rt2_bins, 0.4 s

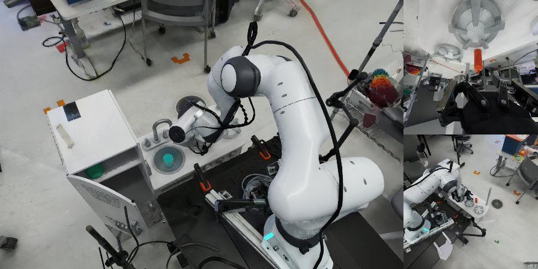R 658 -19 132, 54 -54 -65, 69 72 -2, 70. Camera -112 362 1240, 51 -26 -82, -45 -89 0

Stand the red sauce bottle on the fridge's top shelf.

0 133 123 115 129 128 131 52
